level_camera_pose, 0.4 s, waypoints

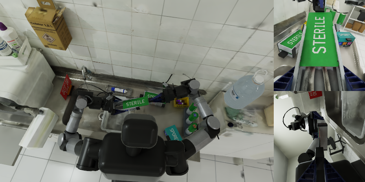R 114 1001 458, -97 20 -15, 23 96 -19, 16. L -79 1055 435, 96 29 2, 9 -22 -97, 80. Camera 1239, 1 88 47, 100 -1 0
R528750364403520485523596481016 L480764359596529502509478403080

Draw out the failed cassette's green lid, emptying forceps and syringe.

R530750366403520486523596482000 L480764359596529503510478403060
